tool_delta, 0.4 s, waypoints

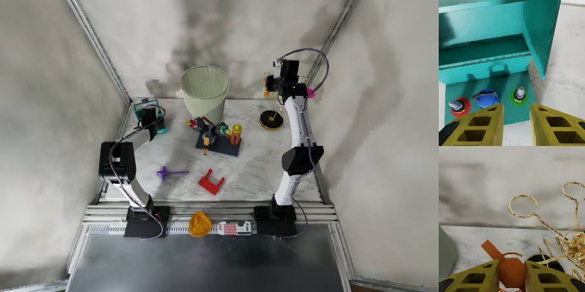R 265 586 711, -5 52 85, 100 0 6, 18. L -332 824 654, -14 61 78, 98 0 18, 19. Camera 952, 2 86 51, 100 -2 0

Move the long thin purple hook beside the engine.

R475501517500491500482 L496502494500500501499
